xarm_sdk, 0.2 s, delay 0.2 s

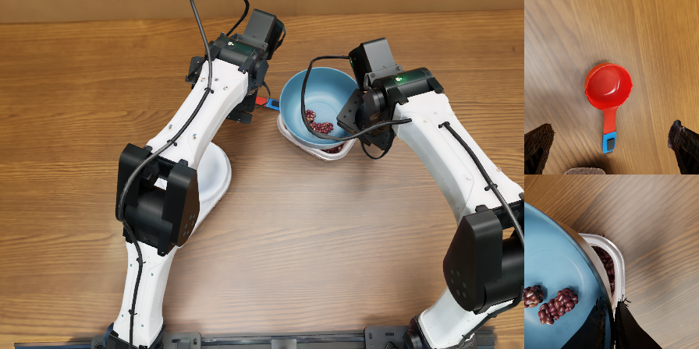R 394 -158 135, 26 2 -97, -55 -82 -17, 5. L 500 74 112, 39 14 -91, 91 -22 36, 90. Camera 31 28 897, 34 0 -94, -3 -100 -1
right.set_servo_cartesian([393.7, -157.6, 135.3, -170.2, -11.4, -36.1])
right.set_gripper_position(47)
left.set_servo_cartesian([500.0, 73.9, 112.4, 158.5, -12.5, 81.1])
left.set_gripper_position(850)

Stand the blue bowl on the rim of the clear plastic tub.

right.set_servo_cartesian([393.2, -158.1, 123.0, -171.3, -10.4, -35.9])
right.set_gripper_position(0)
left.set_servo_cartesian([500.1, 73.9, 112.4, 158.5, -12.5, 81.1])
